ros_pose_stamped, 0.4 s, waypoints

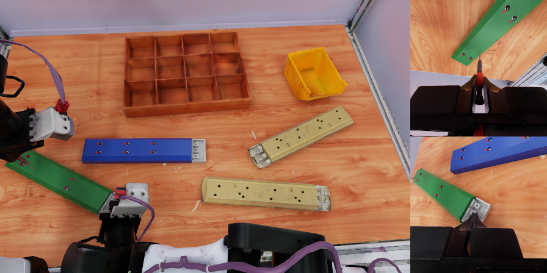R 172 192 27, 87 28 -39, 11 -91 -41, 0. L 262 389 122, -1 0 -100, -96 -27 1, 13. Camera 7 -1 697, 46 -2 -89, -1 -100 2
right_pose: {position: {x: 0.1720, y: 0.1925, z: 0.0272}, orientation: {x: -0.833, y: 0.062, z: -0.509, w: 0.209}}
right_gripper: {position: 0.0000}
left_pose: {position: {x: 0.2624, y: 0.3890, z: 0.1223}, orientation: {x: 0.797, y: -0.603, z: -0.006, w: 0.003}}
left_gripper: {position: 0.0131}

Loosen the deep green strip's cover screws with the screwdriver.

right_pose: {position: {x: 0.1664, y: 0.1816, z: -0.0001}, orientation: {x: -0.852, y: 0.031, z: -0.493, w: 0.176}}
left_pose: {position: {x: 0.2784, y: 0.4235, z: 0.1288}, orientation: {x: 0.789, y: -0.614, z: 0.006, w: -0.006}}
left_gripper: {position: 0.0000}
